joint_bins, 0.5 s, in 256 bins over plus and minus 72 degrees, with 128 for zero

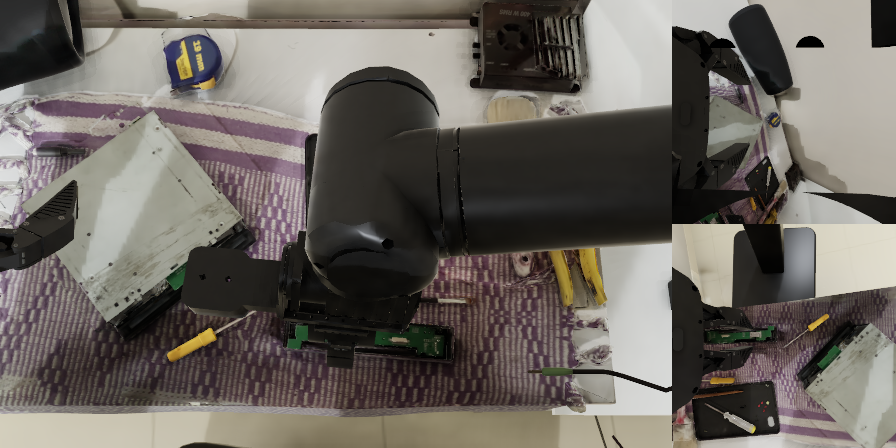R joints -89 -9 105 -104 -102 72 -17, 286 29 41, 0 0 -100, 100 5 0, 34. L joints 29 16 37 -150 14 64 -37, 375 334 151, 78 -23 -58, -27 -96 2, 108. Camera 157 18 797, 29 4 -95, 15 -99 0

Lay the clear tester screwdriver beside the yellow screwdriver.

123 126 125 145 128 130 139 65 128 128 128 128 128 128 128 255
